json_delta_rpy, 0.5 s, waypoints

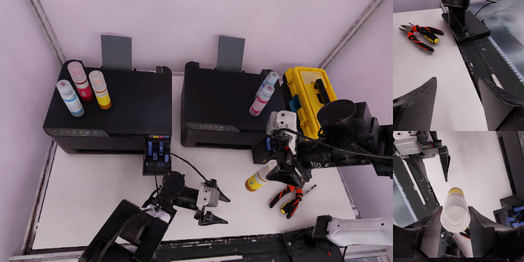R 173 -72 340, 28 57 -77, 86 -50 -6, 37. L 127 -2 134, -39 -92 -1, -92 39 2, 57. Camera 36 211 821, 46 -22 -86, -20 -97 15

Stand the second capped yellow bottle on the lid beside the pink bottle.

{"right": {"position": {"x": 131.4, "y": -100.3, "z": 6.8}, "rotation": {"roll": -3.5, "pitch": -3.5, "yaw": -32.1}, "grip": 0.00}, "left": {"position": {"x": 46.7, "y": 12.0, "z": 8.5}, "rotation": {"roll": 14.9, "pitch": 11.2, "yaw": 22.6}, "grip": 0.19}}
